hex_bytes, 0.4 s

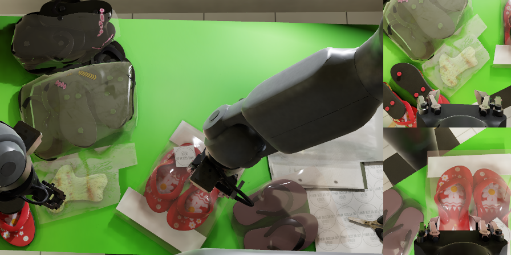R 34 1010 120, -10 98 -15, -83 0 55, 59. L -287 921 99, -2 100 -3, 87 0 -50, 71. Camera 1086, 0 97 24, 100 0 0

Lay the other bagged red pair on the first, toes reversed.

7D57FD88D8057F67F9CAF80080080080080080032F
